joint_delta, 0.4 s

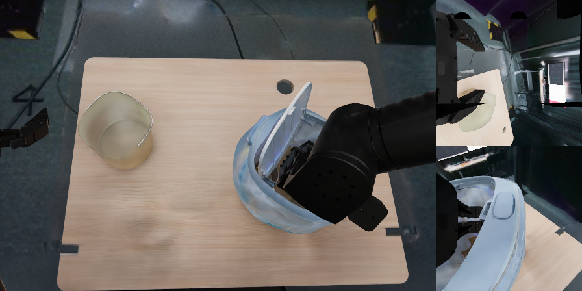R joints -125 -29 148 -128 51 -30 62, 397 -219 148, 52 -24 -82, -65 50 -57, 7. L joints -1 11 22 -132 -27 66 -61, 487 350 196, 79 -20 -58, -26 -97 -2, 108. Camera 162 4 838, 34 -6 -94, -2 -100 5

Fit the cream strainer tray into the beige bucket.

R476560476483455480559493
